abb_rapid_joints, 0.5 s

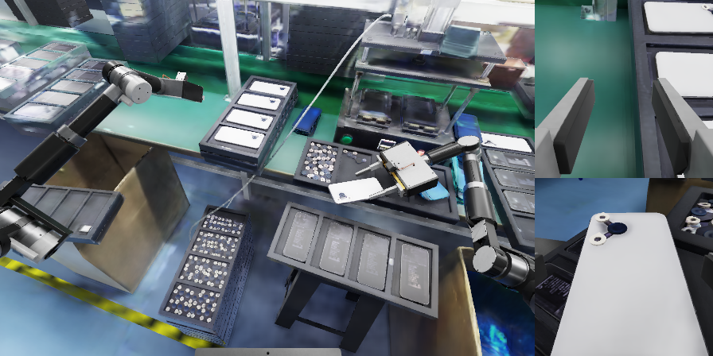R joints 142 -76 -69 -33 53 120 -108, 623 -295 61, -19 90 -39, 98 21 -1, 81. L joints -138 -77 132 -81 -26 61 -24, 877 229 198, 71 -33 -63, -35 -93 9, 30. Torso joints 492. Base. Head 0 50. Camera 147 -2 652, 65 0 -76, 0 -100 0
T_ROB_R: MoveAbsJ [142.2,-75.9,-69.4,-33.4,53.0,120.4,-108.3], vmax, fine, tool0;
T_ROB_R: g_MoveTo 81.3;
T_ROB_L: MoveAbsJ [-137.7,-77.3,132.2,-81.3,-26.0,61.0,-23.8], vmax, fine, tool0;
T_ROB_L: g_MoveTo 29.6;
Set_torso [492.0];
Set_base [0.0,0.0,0.0];
Set_head [0.0,50.0];

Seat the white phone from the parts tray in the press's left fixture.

T_ROB_R: MoveAbsJ [142.4,-75.7,-69.6,-32.3,52.7,120.0,-109.1], vmax, fine, tool0;
T_ROB_R: g_MoveTo 81.8;
T_ROB_L: g_MoveTo 27.9;
Set_head [0.0,49.9];
